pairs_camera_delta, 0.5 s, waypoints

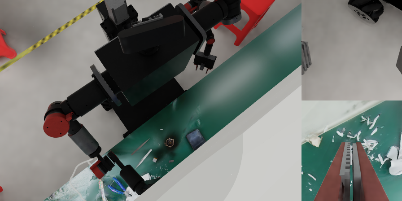R 41 408 1019, 0 17 99, -98 17 -3, 2. L 384 -228 1487, 3 50 86, -91 -35 24, 70. Base. Head -18 52. Camera 1104, 0 -17 -98

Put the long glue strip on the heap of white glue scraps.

R: position x=+1 y=+1 z=+11 rotation rx=+0.0 ry=+0.0 rz=+0.0 grip=+13 | L: position x=+0 y=+0 z=+0 | base forward=+0 left=+0 turn_left=+0.0 | head pan=+0.0 tilt=-0.1
